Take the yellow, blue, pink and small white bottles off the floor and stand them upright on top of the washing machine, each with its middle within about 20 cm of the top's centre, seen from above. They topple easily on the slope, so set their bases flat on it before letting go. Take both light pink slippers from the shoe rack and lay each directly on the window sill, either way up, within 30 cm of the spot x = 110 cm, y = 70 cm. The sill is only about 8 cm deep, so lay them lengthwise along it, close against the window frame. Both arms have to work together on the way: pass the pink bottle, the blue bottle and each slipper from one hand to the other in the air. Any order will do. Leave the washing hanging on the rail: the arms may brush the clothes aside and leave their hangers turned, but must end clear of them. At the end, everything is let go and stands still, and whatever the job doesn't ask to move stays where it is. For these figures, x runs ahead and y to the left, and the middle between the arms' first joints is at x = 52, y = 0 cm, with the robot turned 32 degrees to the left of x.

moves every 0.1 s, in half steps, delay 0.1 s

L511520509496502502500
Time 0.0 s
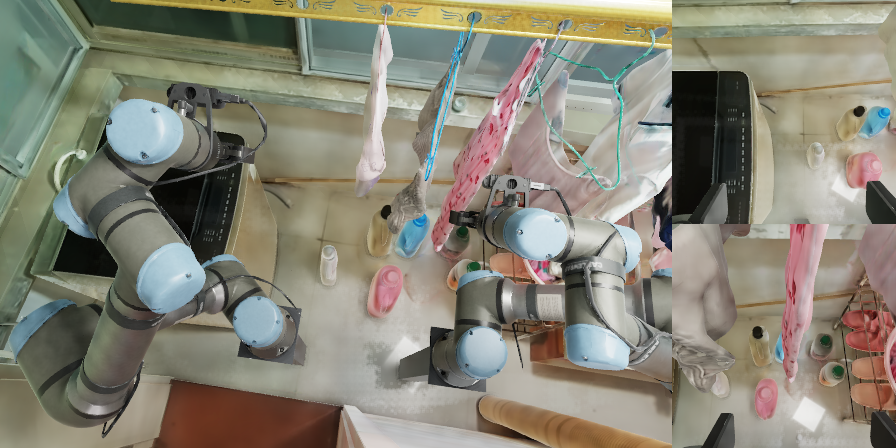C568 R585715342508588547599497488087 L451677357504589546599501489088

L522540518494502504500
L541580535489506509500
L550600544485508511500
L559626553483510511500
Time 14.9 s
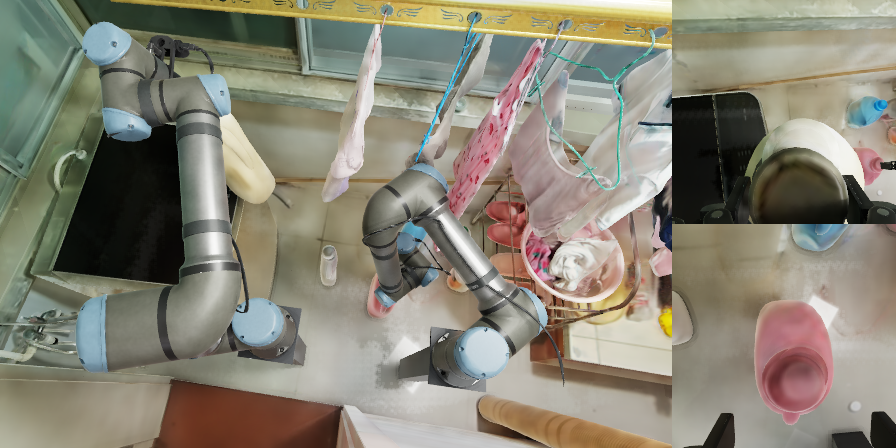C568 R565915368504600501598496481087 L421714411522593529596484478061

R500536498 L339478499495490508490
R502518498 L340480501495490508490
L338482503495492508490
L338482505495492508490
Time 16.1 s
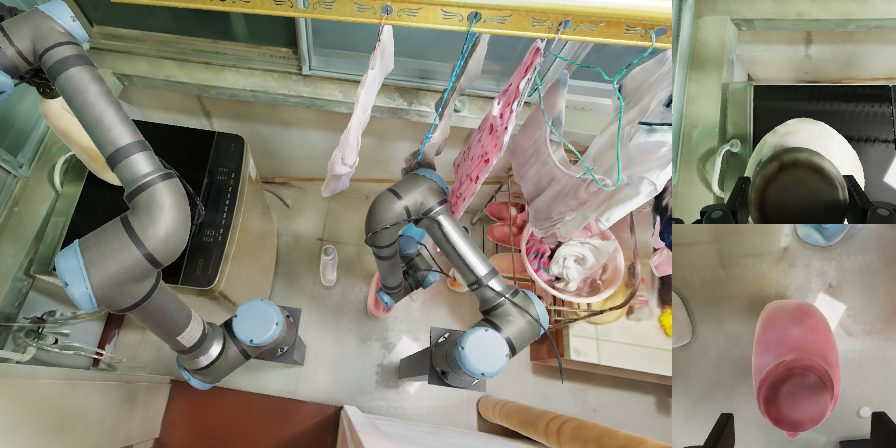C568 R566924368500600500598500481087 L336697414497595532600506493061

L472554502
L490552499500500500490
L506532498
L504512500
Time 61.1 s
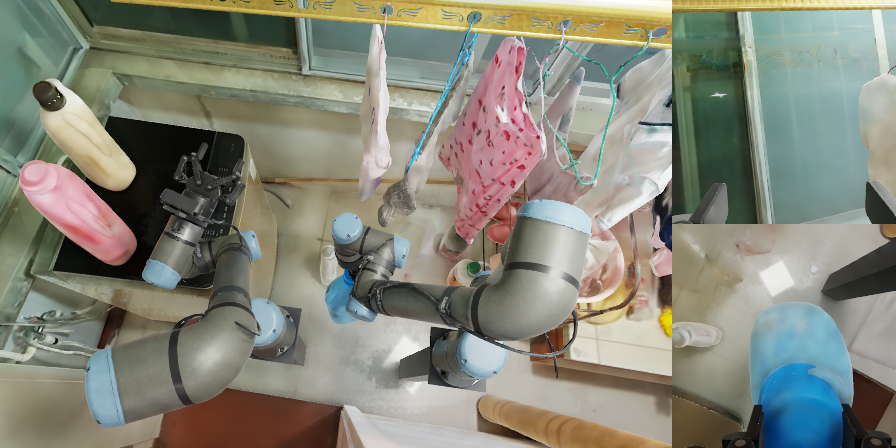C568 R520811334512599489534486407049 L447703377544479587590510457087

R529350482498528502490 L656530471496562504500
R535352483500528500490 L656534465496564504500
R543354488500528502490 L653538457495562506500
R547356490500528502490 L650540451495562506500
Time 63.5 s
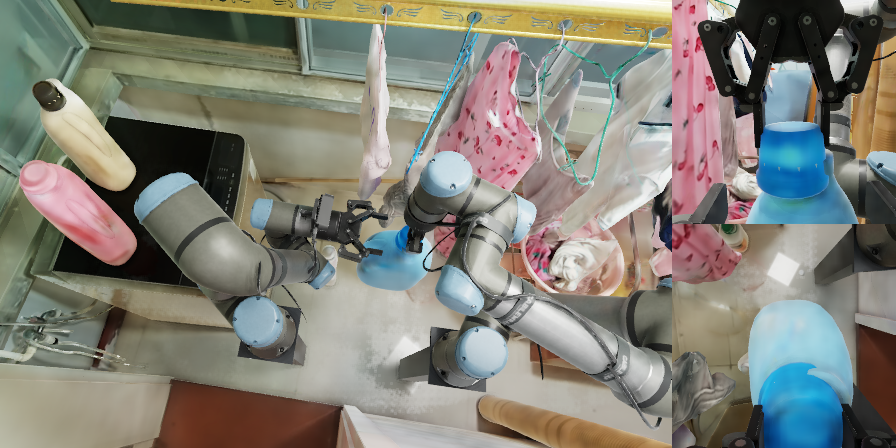C568 R550730335500600500483500402049 L538733337599500483483500401087

hold
hold
hold
hold
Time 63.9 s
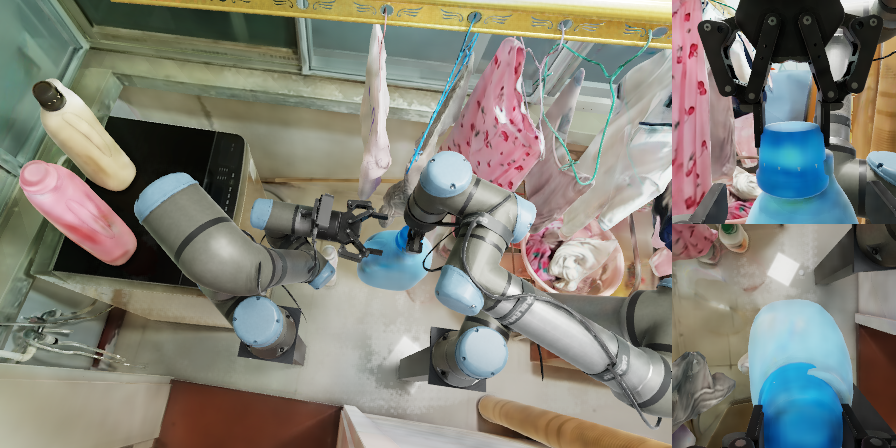C568 R550730335500600500483500402049 L538733337599500483483500401087

hold
hold
hold
hold
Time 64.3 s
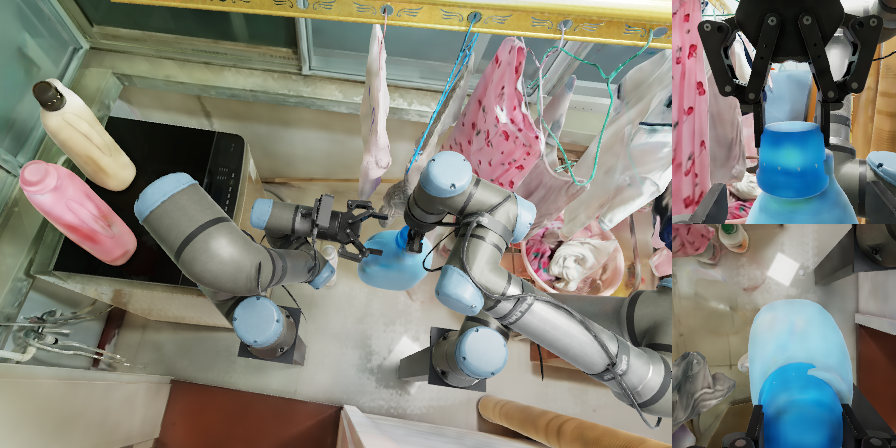C568 R550730335500600500483500402049 L538733337599500483483500401087

hold
hold
hold
hold
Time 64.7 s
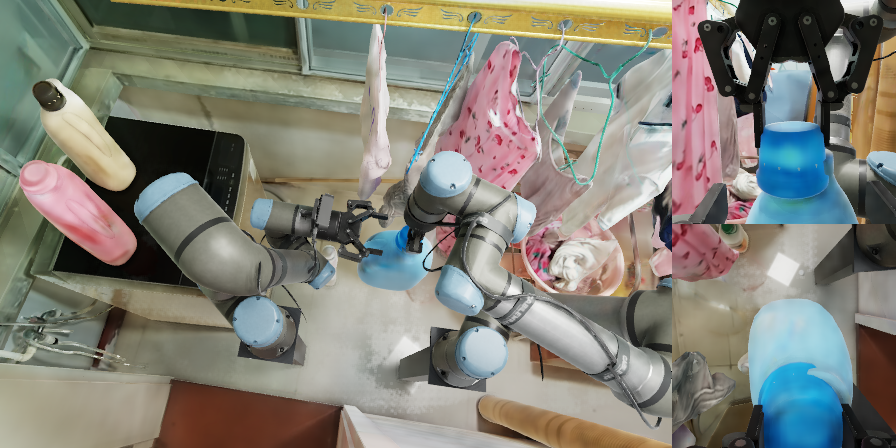C568 R550730335500600500483500402049 L538733337599500483483500401087

hold
hold
hold
hold
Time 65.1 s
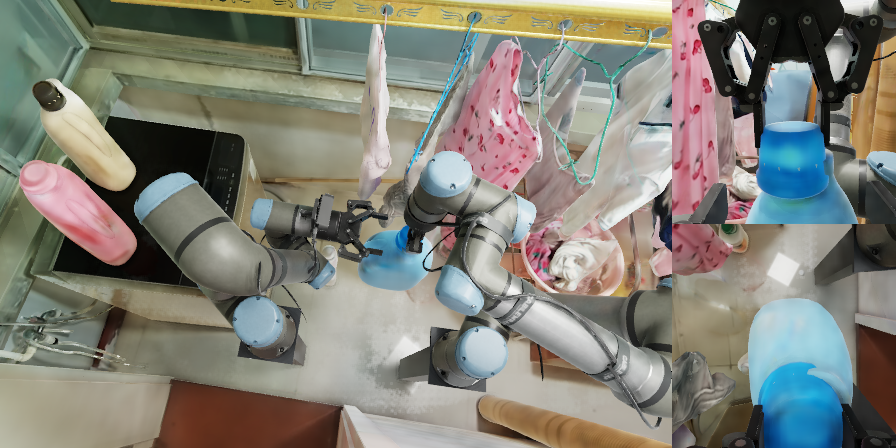C568 R550730335500600500483500402049 L538733337599500483483500401087

hold
hold
hold
hold
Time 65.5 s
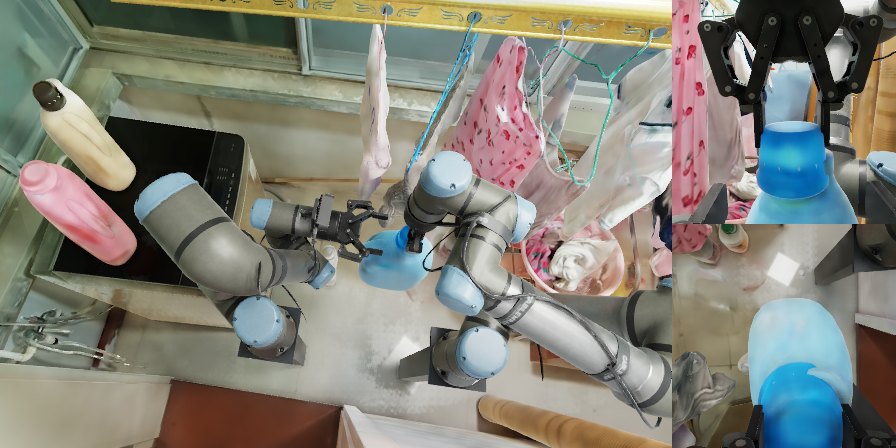C568 R550730335500600500483500402049 L538733337599500483483500401087

hold
hold
hold
hold
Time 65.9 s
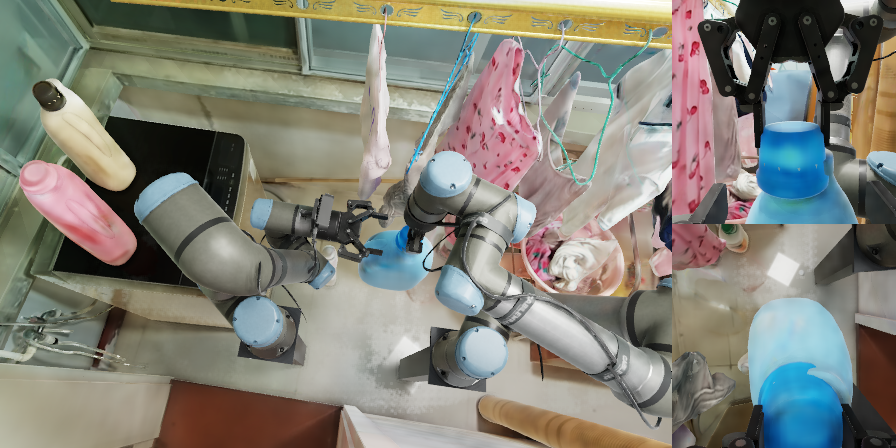C568 R550730335500600500483500402049 L538733337599500483483500401087

hold
L522502496
L546504494
L561504491
L559502491
L551500490
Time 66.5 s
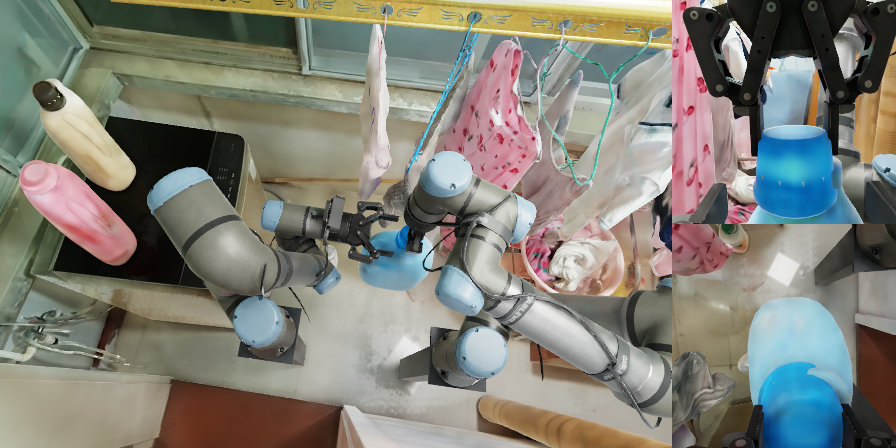C568 R550730335500600500483500402049 L546734336599500483483500401087

L545500490
L526500494
L512500497
L500500500500502500460
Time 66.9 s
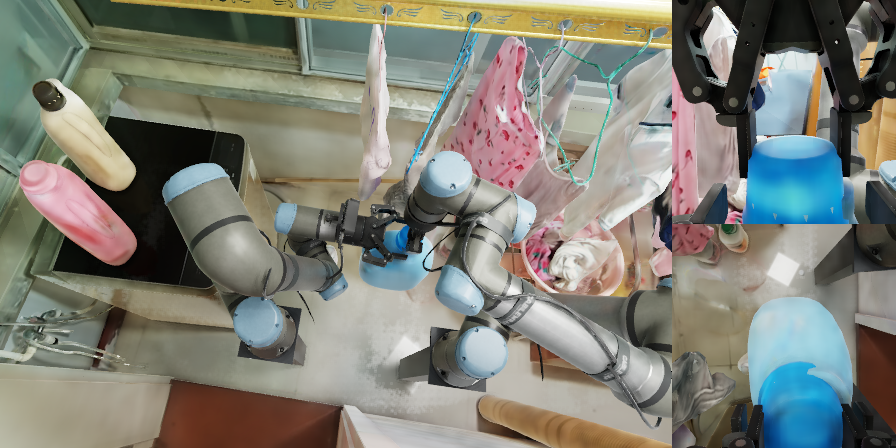C568 R550730335500600500483500402049 L553734334599500483483500401087

L500500500500502500460
L498500502500500500460
L498500500500500500460
L498500500500500500460
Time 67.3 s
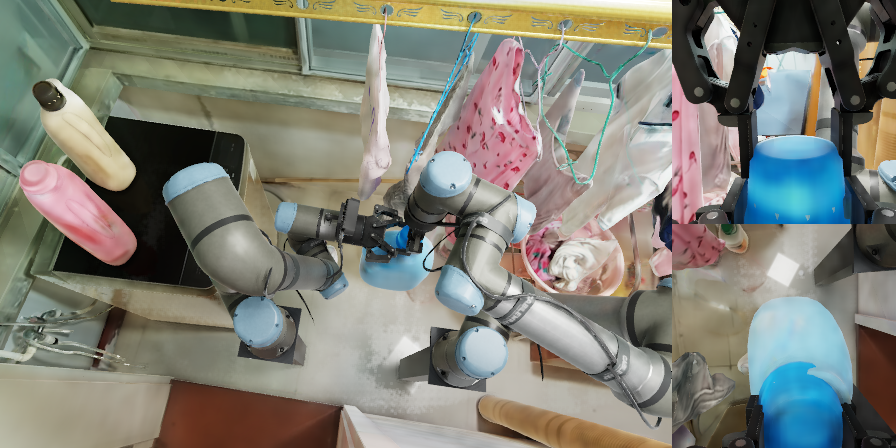C568 R550730335501600500483500402049 L553734334598500483483500402064

L500500500500500500460
L500500500500500500460
hold
hold
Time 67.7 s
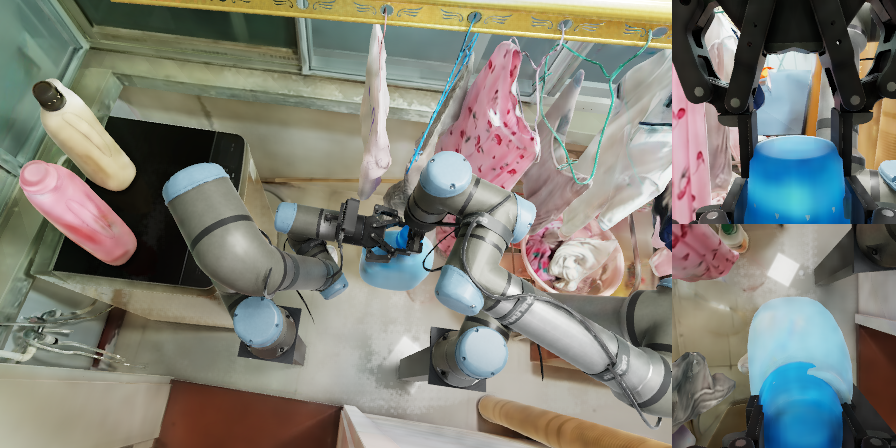C568 R550730335501600500483500402049 L553734334598500483483500402064

hold
hold
hold
hold
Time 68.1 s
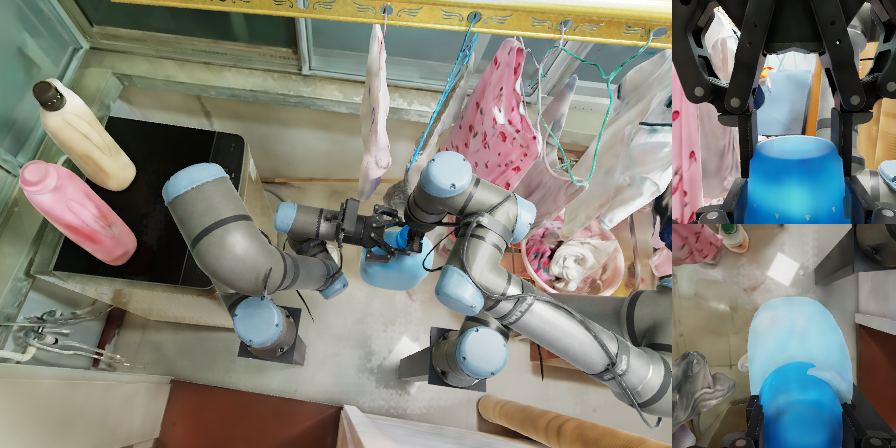C568 R550730335500600500483500402049 L553734334598500483483500402064

hold
R500502500500500500518 L500500500
R502502500500500498518 L502498498
R502502500500500498518
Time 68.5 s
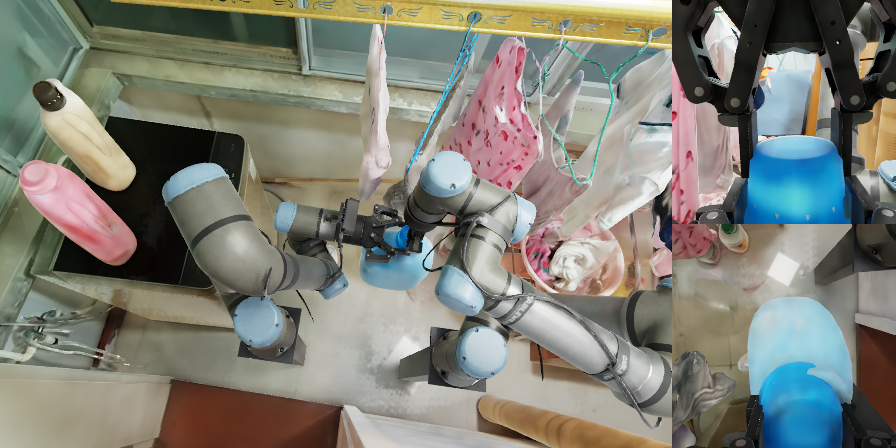C568 R550730335500600500483500402049 L553733334598500483483500402064

R502500500500500500511
R498490502 L478500504
R498480504 L456502508
R500472504 L433498516
